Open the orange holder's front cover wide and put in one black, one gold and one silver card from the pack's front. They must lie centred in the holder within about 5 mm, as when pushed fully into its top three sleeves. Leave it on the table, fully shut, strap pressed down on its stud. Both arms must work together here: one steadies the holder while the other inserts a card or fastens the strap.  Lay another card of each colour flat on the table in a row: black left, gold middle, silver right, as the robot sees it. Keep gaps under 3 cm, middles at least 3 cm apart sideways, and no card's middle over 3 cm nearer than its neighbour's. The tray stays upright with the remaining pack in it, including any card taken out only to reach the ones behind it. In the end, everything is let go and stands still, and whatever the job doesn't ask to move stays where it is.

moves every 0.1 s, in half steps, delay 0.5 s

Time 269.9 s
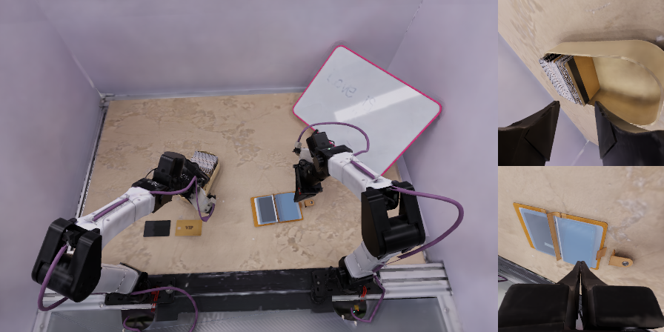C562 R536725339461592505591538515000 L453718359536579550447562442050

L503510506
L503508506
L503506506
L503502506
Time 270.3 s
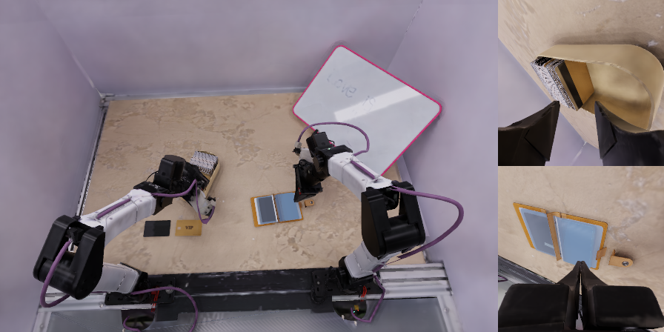C562 R536725339461592505591538515000 L453722358536578550448562441050

L503502504
L501500504
L501500504
hold
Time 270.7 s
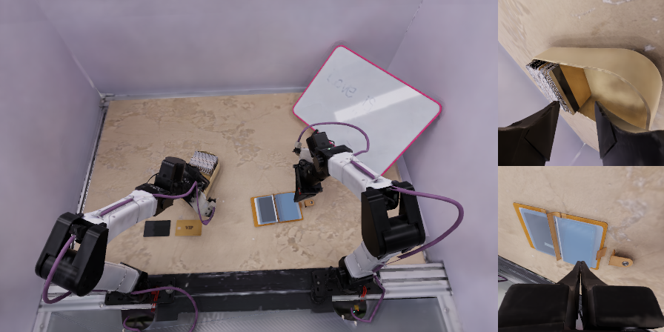C562 R536725339461592505591538515000 L453723358536578551448562442050

hold
hold
hold
hold
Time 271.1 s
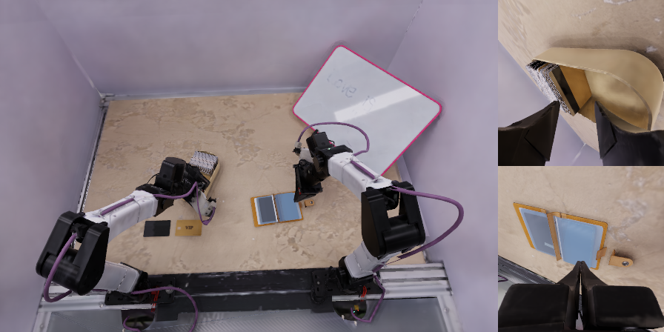C562 R536725339461592505591538515000 L453724358536578551448563442050

L502502500
L502502500
hold
hold
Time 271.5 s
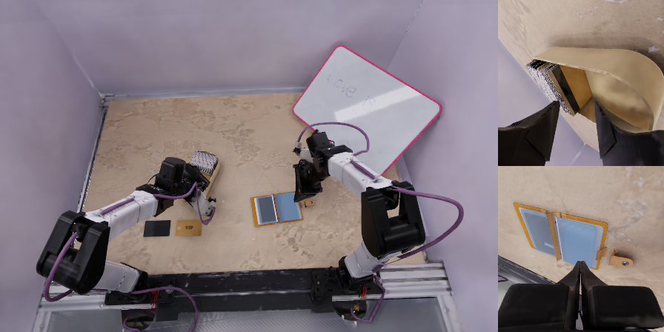C562 R536725339461592505591538515000 L453724359536577552448563442050

hold
hold
L502500500500500500495
L502500500500500500495
L502500500500500500492
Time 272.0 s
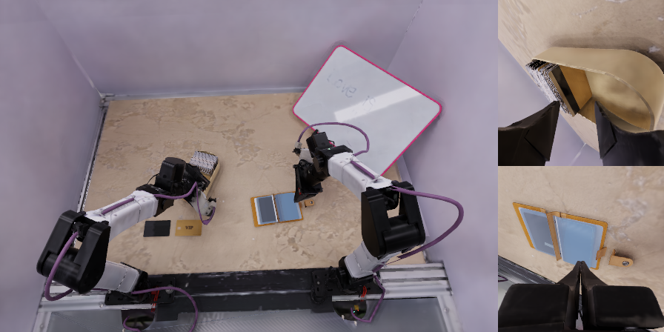C562 R536725339461592504591538515000 L453724359536577552448563443050

L502500500500500500492
L502500500500500500492
L502500500500500500492
L502500500500500500492
L500500502500500500492
L500502500498500500495
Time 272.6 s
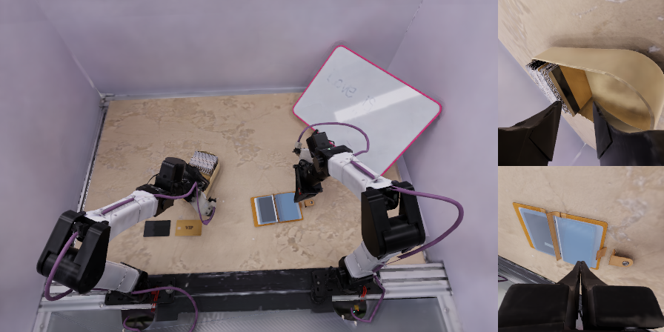C562 R536725339461592504591538515000 L453724359536577552448563443041

L498504498
L499504496
L499504496
L499504496
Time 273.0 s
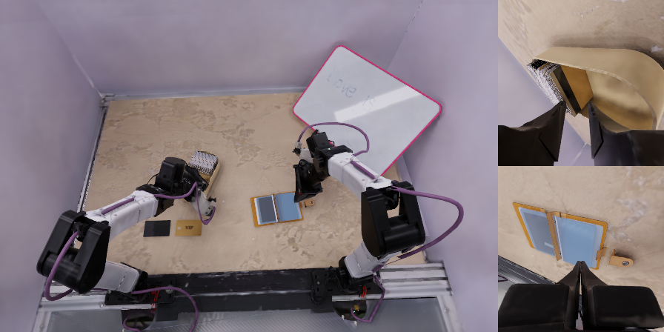C562 R536725339461592504591538515000 L453724359537577553448564443030

L500504498
L499504496
L499504496
L500504498
L497504494
L496504488
L496504485
L495506483
L495506481498500500495
L493508479498500500495
L493508479498500500492
L491510479498498502494
L491508479
L489508480
